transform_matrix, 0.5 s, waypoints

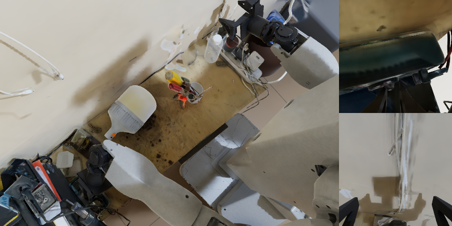R 452 -249 178, 93 -1 -36, -2 -100 0, 89. L 356 520 59, -22 72 -66, -97 -7 25, 15. Camera 241 255 970, 14 -14 -98, -70 -71 0
right matrix: 0.360 -0.016 0.933 0.452 -0.007 -1.000 -0.014 -0.249 0.933 -0.002 -0.360 0.178; gripper: 0.089
left matrix: -0.135 -0.965 -0.223 0.356 -0.694 -0.068 0.717 0.520 -0.707 0.252 -0.661 0.059; gripper: 0.015

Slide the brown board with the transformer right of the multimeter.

right gripper: 0.090
left matrix: -0.136 -0.969 -0.207 0.361 -0.700 -0.054 0.712 0.510 -0.701 0.241 -0.671 0.067; gripper: 0.018
